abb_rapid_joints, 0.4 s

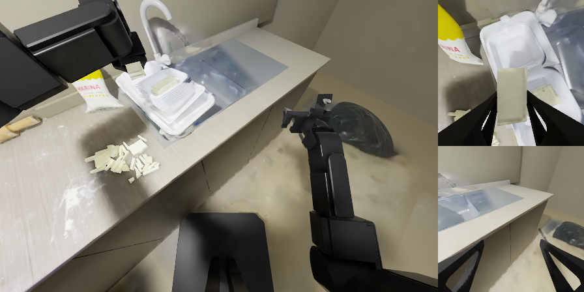R joints -1 9 -5 -106 -10 2 33, 587 -268 82, 96 -1 -26, -1 -100 0, 99. L joints 74 -40 -75 86 64 72 -78, 679 309 187, 38 20 -90, 46 -89 0, 47. Torso joints 14. Base. Camera 218 25 461, 50 0 -87, 0 -100 0
T_ROB_R: MoveAbsJ [-1.4,9.3,-4.8,-105.9,-10.0,1.8,33.1], vmax, fine, tool0;
T_ROB_R: g_MoveTo 98.8;
T_ROB_L: MoveAbsJ [73.8,-39.5,-74.5,86.1,64.3,71.7,-78.3], vmax, fine, tool0;
T_ROB_L: g_MoveTo 47.0;
Set_torso [13.7];
Set_base [0.0,0.0,0.0];

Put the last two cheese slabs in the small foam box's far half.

T_ROB_L: g_MoveTo 42.0;
Set_base [12.4,-14.7,-0.4];
